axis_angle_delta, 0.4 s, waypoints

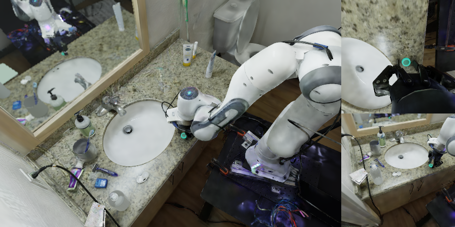R 387 105 14, 0 0 -100, -97 24 0, 52. Camera 209 555 974, 27 -46 -85, -87 -50 0

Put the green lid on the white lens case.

position: 0.0 0.1 0.0; gripper: 1.2
